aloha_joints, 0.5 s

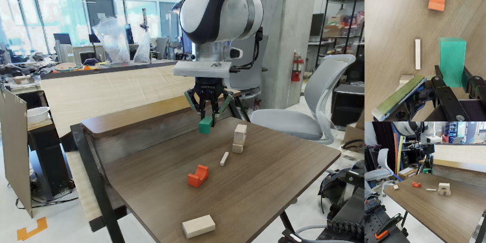R joints 9 38 -8 -97 5 136 57, 680 19 132, 1 -1 -100, 85 53 0, 30. Camera 227 426 369, 77 -53 -37, -58 -81 -4
[0.151, 0.660, -0.139, -1.690, 0.090, 2.366, 0.990, 0.34]

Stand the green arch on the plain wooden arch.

[-0.031, 0.686, -0.160, -1.642, 0.128, 2.328, 0.787, 0.00]
